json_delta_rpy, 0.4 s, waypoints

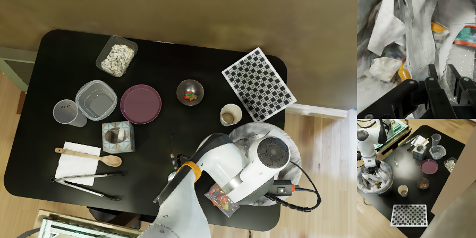R 442 -463 276, 3 -13 -99, -20 97 -14, 19. Camera 340 -230 1188, 21 5 -98, 20 -98 0

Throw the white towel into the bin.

{"arm": {"position": {"x": -1.4, "y": 2.3, "z": 35.2}, "rotation": {"roll": -0.9, "pitch": -0.2, "yaw": 0.1}, "grip": 0.45}}
